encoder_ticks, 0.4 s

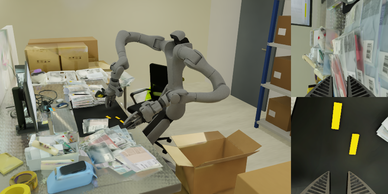R joints 23 -20 -126 -112 23 -59 57, 232 -142 84, 16 -31 -94, 89 45 0, 28. L joints 131 29 -16 -142 57 15 -31, 226 334 136, 90 -1 -44, -44 -6 -90, 24. Base. Camera 615 1715 841, -33 -88 -34, -94 35 0
2310,1825,610,778,2309,1379,2702,28,3543,2376,1862,430,2692,2216,1697,24,0,0,2048

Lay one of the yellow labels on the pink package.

2258,1903,665,818,2345,1282,2704,29,3543,2376,1862,430,2692,2216,1697,26,0,0,2048
